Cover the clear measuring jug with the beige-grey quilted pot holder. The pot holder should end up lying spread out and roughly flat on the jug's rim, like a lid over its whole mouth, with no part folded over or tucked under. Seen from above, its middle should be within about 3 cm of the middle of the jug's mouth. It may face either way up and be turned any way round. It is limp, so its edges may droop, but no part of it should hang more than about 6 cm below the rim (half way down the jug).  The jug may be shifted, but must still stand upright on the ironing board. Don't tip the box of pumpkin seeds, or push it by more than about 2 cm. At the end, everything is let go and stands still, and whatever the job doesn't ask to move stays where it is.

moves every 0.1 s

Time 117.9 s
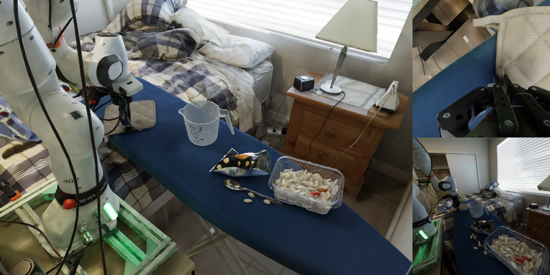C539 R423663460500600500483500599009e406511386

R500502499500500500492
R507496500500500500492
R514490500500500500492
R529477502500498500492
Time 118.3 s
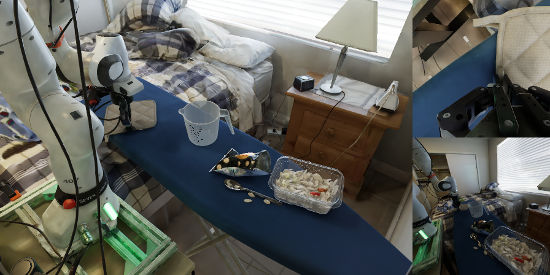C539 R424663460500600500484500599009e406511385

R542464502500495500492
R555452503500490500492
R561445504501487499492
R562443503501484499492
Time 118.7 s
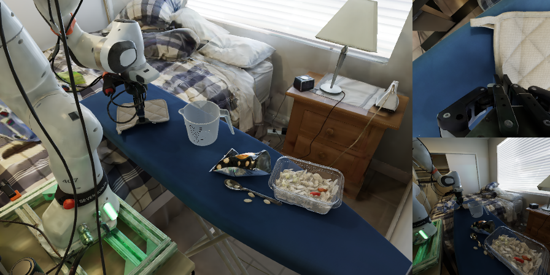C539 R439652462499600499476500597009e404510380

R561444502501482499492
R560445501500481500492
R560446501500481500492
R560447502500482501492
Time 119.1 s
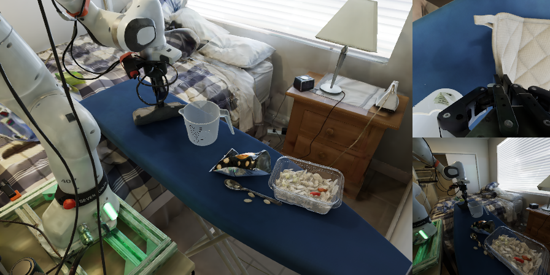C539 R455638462501600500463501593009e403510376

R560448503500482501492
R556452503500485501492
R553455504500488501492
R541466505500492502492
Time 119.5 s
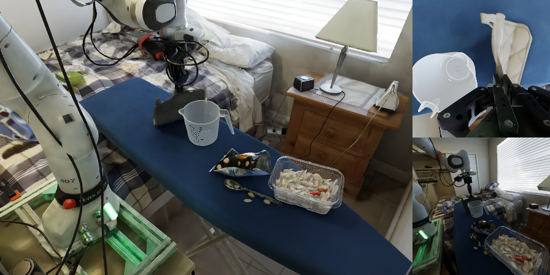C539 R475622463502600500450501587009e406510375

R531475505499495502492
R518487504499496502492
R509494503499496502492
R503498502499497502492
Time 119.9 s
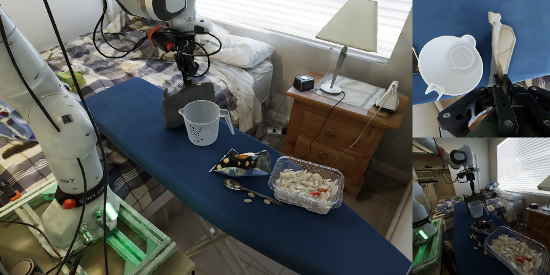C539 R480618464502600500449501586009e408510377

R501498501500497502492
R501497500500497502492
R501497500500497501492
R501497501
